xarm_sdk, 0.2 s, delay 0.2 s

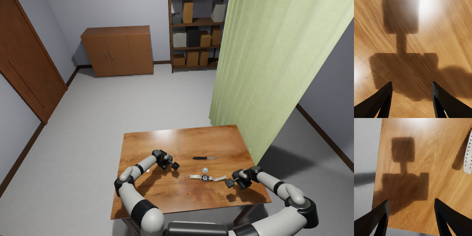R 350 -314 137, -1 -1 -100, 92 40 -1, 53. L 503 161 63, -1 0 -100, -85 52 0, 47. Camera -118 49 1195, 70 3 -71, 3 -100 -1
right.set_servo_cartesian([350.4, -313.6, 136.6, -179.4, 0.1, 113.6])
right.set_gripper_position(505)
left.set_servo_cartesian([502.7, 161.5, 63.0, 179.8, -0.4, -121.6])
left.set_gripper_position(442)

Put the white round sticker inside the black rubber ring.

right.set_servo_cartesian([350.5, -313.6, 136.6, -179.4, 0.1, 113.6])
right.set_gripper_position(503)
left.set_servo_cartesian([496.6, 273.8, 59.1, 180.0, -0.2, -115.7])
left.set_gripper_position(439)
